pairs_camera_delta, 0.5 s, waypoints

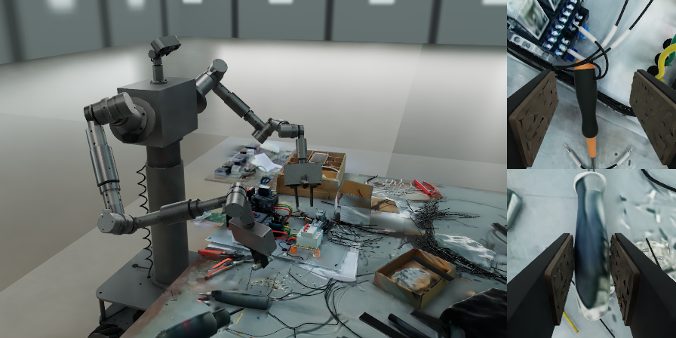R 25 300 1538, 24 80 55, 71 24 -66, 23. L 205 140 1897, 4 99 -9, -100 4 -7, 49. Camera 865, 0 -94 -34

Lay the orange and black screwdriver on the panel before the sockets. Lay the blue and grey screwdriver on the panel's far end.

R: position x=+0 y=+0 z=+0 grip=-7 | L: position x=+3 y=-3 z=+7 rotation rx=-2.1 ry=-2.0 rz=-1.0 grip=+1
